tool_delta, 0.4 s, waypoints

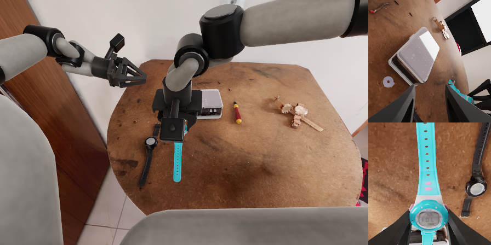R -17 339 299, 0 100 0, -100 0 9, 38. L -131 310 470, 94 34 4, 30 -77 -56, 34. Base. Camera 443, -1 73 68, 100 2 0

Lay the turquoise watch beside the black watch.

R499511545501500501494 L500500500500500500499
